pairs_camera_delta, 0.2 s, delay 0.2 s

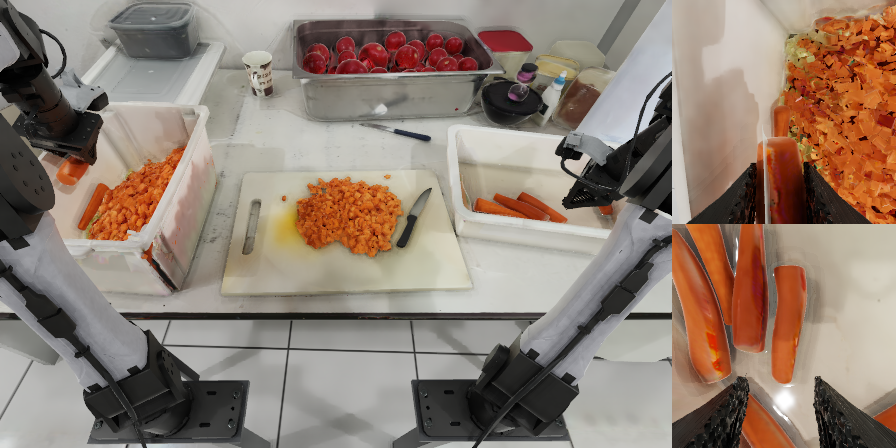R 464 -52 652, -22 46 86, 67 -57 48, 44. L -448 -119 589, -24 40 88, 97 18 18, 29. Camera 562, 1 -61 -79

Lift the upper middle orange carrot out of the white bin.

R: position x=+0 y=+13 z=+16 rotation rx=+0.7 ry=+4.2 rz=+4.6 grip=-1 | L: position x=+1 y=+28 z=+34 rotation rx=+0.0 ry=+0.1 rz=-0.2 grip=-29
